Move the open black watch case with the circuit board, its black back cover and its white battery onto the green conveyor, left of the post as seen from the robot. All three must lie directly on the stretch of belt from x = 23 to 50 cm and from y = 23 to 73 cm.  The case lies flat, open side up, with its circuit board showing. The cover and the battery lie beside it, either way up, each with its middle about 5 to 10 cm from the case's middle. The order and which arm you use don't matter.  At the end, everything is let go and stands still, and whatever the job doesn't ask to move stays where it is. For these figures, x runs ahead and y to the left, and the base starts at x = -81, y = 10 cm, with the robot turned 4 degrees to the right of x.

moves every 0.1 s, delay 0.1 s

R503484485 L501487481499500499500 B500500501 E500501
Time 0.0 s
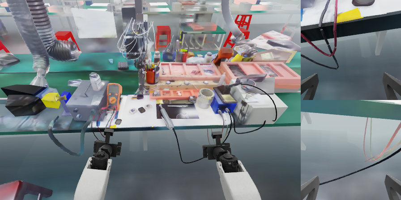C541 R586685361509562578599486500089e577654209 L444683365493559580599515497089e448654212 E500542

R502468469 L504476462497500497500
R504459459 L505471450497500497500
R504466456 L504475448496500497500
R503466457 L505474449496500497500
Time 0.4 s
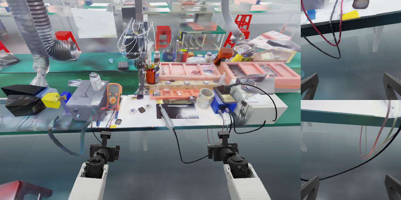C541 R588672351510561579599486498089e578654201 L445672351494562578599513497090e448653202 E500542

R502462458 L505472449496500496500
R502460459 L505470451497500496500
R502462459 L505471451496500497500
R502463458e523477462 L503472448495501498500e412457463
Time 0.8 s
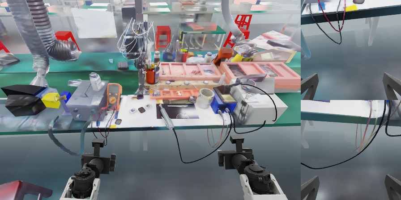C541 R590656336510561579599486499089e583651189 L447661333497565576600508497090e443650187 E500542

R503463458e578461464 L500467442493500499500e405448464
R505460457497498499500e598453470 L504458432494501498500e413444459
R505453455498498498500e603449473 L506458424493501497500e423445453
R503446447498497499500e596445469 L508459420492501497500e434444450
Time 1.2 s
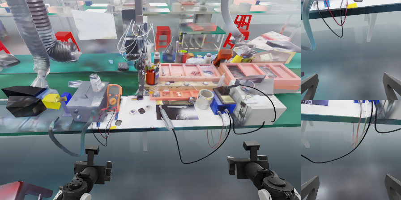C541 R594646326510560579599487497089e600644180 L447653321497567574600506499090e424640178 E500542

R502441439498497499500e588439462 L509457421493502497500e448445449
R502440434497497499500e578436457 L507456426494501497500e462447449
R502438434498497499500e566435456 L507457428494501496500e473447447
R495456451498496499500e545451467 L507470447495501497500e484461460
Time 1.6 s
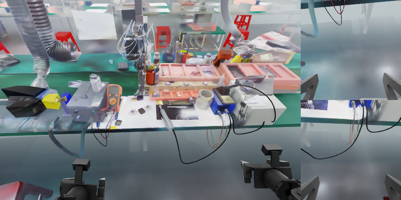C541 R597631313510560579599487497089e620632172 L448641300500572570600503497090e409627165 E500542

R493475467498496500500e527467479 L505481465496500498500e491474474
R491491484498497500500 L504492483e496487487
R495502495 L500499498
R495502499 L498501502
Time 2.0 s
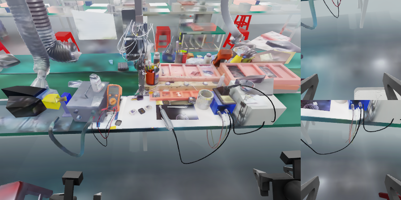C541 R597622303510561579599485499089e630622164 L451634288502574567600500497090e406618156 E500542

R496502498 L499501501
R496501499
R496502498
R497501498
hold
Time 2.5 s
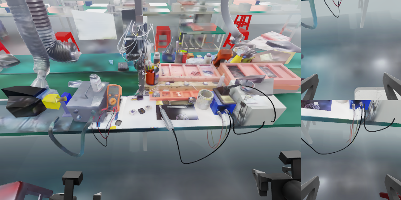C541 R597622303509561579599486500089e630622164 L450634288502574567600500497090e406618157 E500542

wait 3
B505499500
B509498500
B514497500
B518495500
B519494500
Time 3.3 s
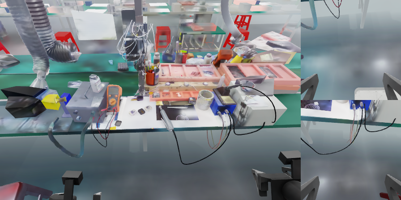C541 R596622303509561579599486500089e630622165 L450634289502574567600500497090e406618157 E500542

B520494500
B520494500
B519494500
B519494500
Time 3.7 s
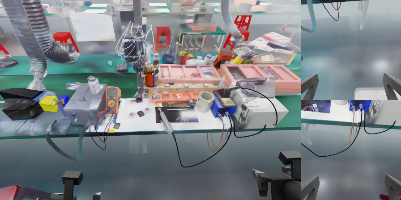C542 R596625303509561579599486500089e630625165 L450637288501574567600500498090e406621156 E500542

B519494501
B519494500
B520494500
B520494500
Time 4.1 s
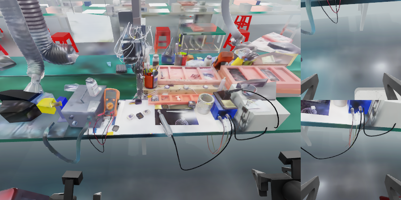C542 R592621298510561579599486499089e624621159 L445633285502574567600500496090e400617153 E500542

B520494500
B519494500
B519494500
B519494500
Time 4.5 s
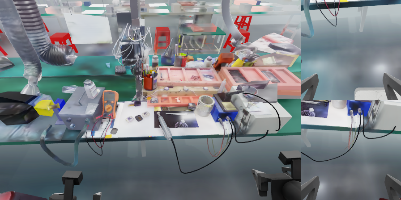C542 R596624301509561579599486500089e630624163 L450636287501574567600500497090e406620155 E500542

B519494500
B520494500
B520494500
B520494500
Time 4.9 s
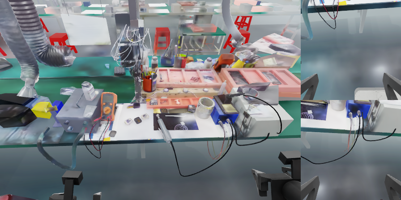C542 R596623300509561579599486499089e628623162 L449636287502574567600500497090e404619155 E500542

B519494500
B519494500
B519494500
B519494500
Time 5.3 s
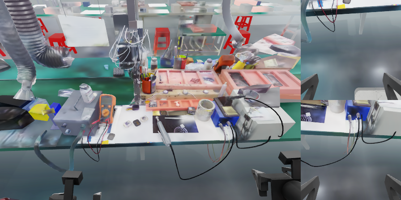C542 R596624303509561579599486500089e629624165 L449636289501574567600500497090e405620156 E500542

B519493500
B519493500
B519494500
B520494500
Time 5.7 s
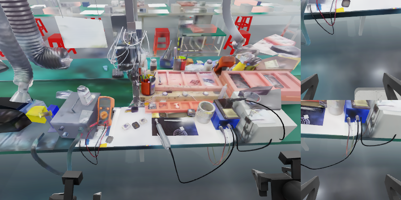C542 R596625302509561579599486500089e629625164 L449637288502574567600500497090e405621156 E500542

B520494500
B520494500
B520494500
B519494500
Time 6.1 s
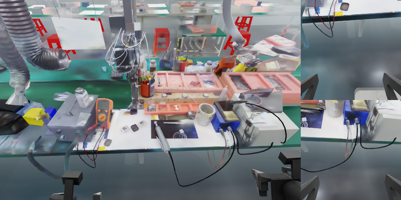C542 R595623300509561579599486500089e628623162 L449636286502574567600500497090e404620154 E500542

B519494500
B519494500
B519494500
B519494500
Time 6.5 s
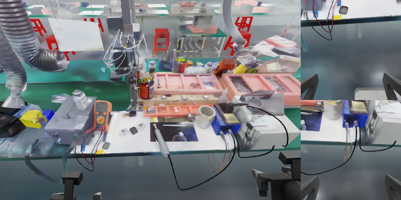C542 R594623302510561579599486499089e627623163 L448635289502574567600500497090e403619157 E500542

B519494500
B519494500
B520494500
B520494500
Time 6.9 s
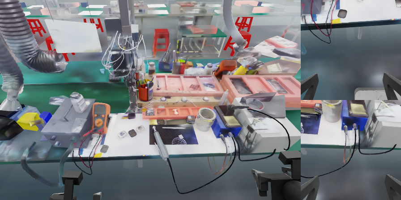C542 R592624298510561579599486499089e624624159 L445637285502574567600500496090e400620154 E500542

B520494500
B520494500
B519494500
B519494500
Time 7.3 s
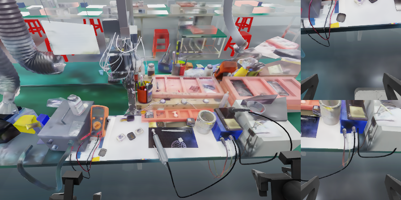C542 R598623303509561579599486499089e630623165 L451635290502574567600500497090e406619158 E500542

B519493500
B519493500
B519494501
B519494500
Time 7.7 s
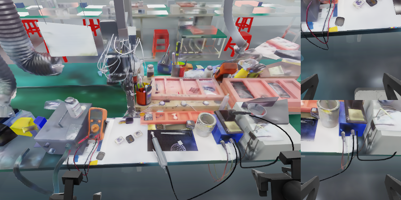C542 R594623302509561579599486499089e627623163 L448635288502574567600500497090e403619156 E500542

B520494500
B520494500
B520494500
B520494500
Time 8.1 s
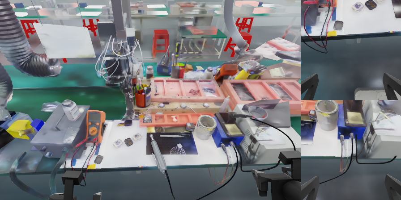C542 R594624301510561578599486498089e625624162 L448636290503574567600500496090e401620159 E500542

B519494500
B519494500
B519494500
B519494500
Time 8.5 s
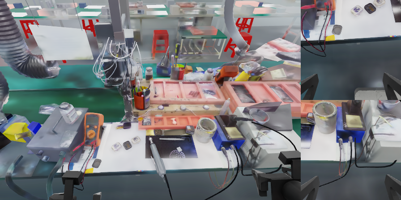C542 R595623301510561579599486499089e628623162 L449636288502574567600500497090e404619156 E500542

B519494500
B519494500
B519494500
B520494500
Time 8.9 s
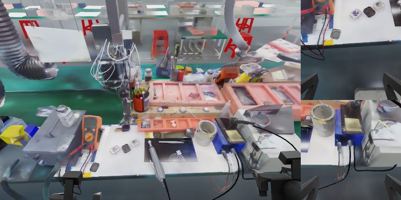C542 R593623302509561579599486499089e625623163 L446635288502574567600500497090e401619156 E500542

B520494500
B520494500
B520493500
B519493500
